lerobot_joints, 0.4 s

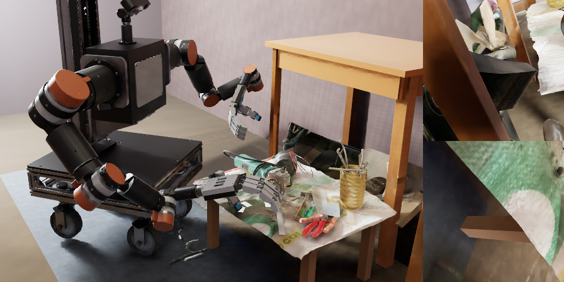R joints 135 -81 -13 45 -69 -74 -32, 574 -233 38, 38 13 -92, -83 48 -28, 134, tips -101 -37 149, -160 -196 130, -129 -211 129, -102 -232 126. L joints -94 -52 -124 93 -101 -128 -27, 399 485 125, 94 3 -33, 2 -100 -2, 145, tips -104 35 147, -157 205 127, -127 222 126, -95 235 127. Camera 991 -1738 854, -32 88 -34, 94 34 0
{"right_j1.pos": 134.7, "right_j2.pos": -81.0, "right_j3.pos": -12.6, "right_j4.pos": 44.9, "right_j5.pos": -69.0, "right_j6.pos": -73.7, "right_j7.pos": -32.2, "right_grip.pos": 95, "right_thumb_x.pos": -101.1, "right_thumb_y.pos": -37.2, "right_thumb_z.pos": 148.8, "right_index_x.pos": -160.0, "right_index_y.pos": -195.5, "right_index_z.pos": 130.4, "right_middle_x.pos": -129.2, "right_middle_y.pos": -211.3, "right_middle_z.pos": 129.4, "right_ring_x.pos": -102.1, "right_ring_y.pos": -232.2, "right_ring_z.pos": 126.0, "left_j1.pos": -94.4, "left_j2.pos": -51.6, "left_j3.pos": -123.7, "left_j4.pos": 92.7, "left_j5.pos": -100.5, "left_j6.pos": -128.3, "left_j7.pos": -26.9, "left_grip.pos": 100, "left_thumb_x.pos": -104.4, "left_thumb_y.pos": 35.5, "left_thumb_z.pos": 147.2, "left_index_x.pos": -157.0, "left_index_y.pos": 204.7, "left_index_z.pos": 126.9, "left_middle_x.pos": -127.0, "left_middle_y.pos": 221.8, "left_middle_z.pos": 126.1, "left_ring_x.pos": -94.7, "left_ring_y.pos": 234.6, "left_ring_z.pos": 126.6}

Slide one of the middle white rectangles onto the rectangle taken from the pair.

{"right_j1.pos": 134.5, "right_j2.pos": -82.9, "right_j3.pos": -13.7, "right_j4.pos": 41.4, "right_j5.pos": -68.6, "right_j6.pos": -73.6, "right_j7.pos": -30.5, "right_grip.pos": 95, "right_thumb_x.pos": -100.1, "right_thumb_y.pos": -37.5, "right_thumb_z.pos": 148.7, "right_index_x.pos": -160.4, "right_index_y.pos": -196.0, "right_index_z.pos": 130.1, "right_middle_x.pos": -129.1, "right_middle_y.pos": -211.1, "right_middle_z.pos": 129.5, "right_ring_x.pos": -101.9, "right_ring_y.pos": -231.8, "right_ring_z.pos": 126.2, "left_j1.pos": -94.4, "left_j2.pos": -51.6, "left_j3.pos": -123.7, "left_j4.pos": 92.7, "left_j5.pos": -100.5, "left_j6.pos": -128.3, "left_j7.pos": -26.9, "left_grip.pos": 100, "left_thumb_x.pos": -104.5, "left_thumb_y.pos": 35.5, "left_thumb_z.pos": 147.2, "left_index_x.pos": -157.0, "left_index_y.pos": 204.7, "left_index_z.pos": 126.9, "left_middle_x.pos": -126.9, "left_middle_y.pos": 221.6, "left_middle_z.pos": 126.2, "left_ring_x.pos": -94.6, "left_ring_y.pos": 234.5, "left_ring_z.pos": 126.7}
